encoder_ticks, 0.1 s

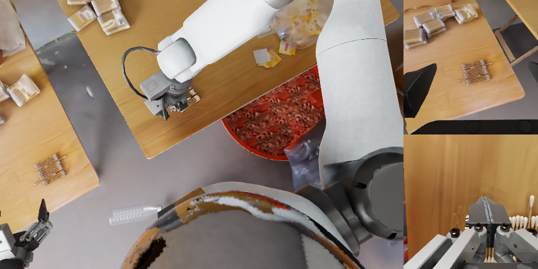R joints -146 -66 68 97 61 -26 -19, 383 -81 14, -2 17 -99, 99 11 -1, 2. L joints 120 -70 -70 -137 -26 27 29, 302 329 202, 80 -22 -55, -27 -96 0, 98. Camera 93 -12 1006, 18 -10 -98, -50 -87 0
389,1296,2824,3150,2737,1748,1835,2,3408,1253,1251,491,1747,2353,2383,98

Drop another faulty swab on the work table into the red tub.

433,1300,2816,3178,2759,1748,1826,0,3408,1253,1251,491,1747,2353,2383,98
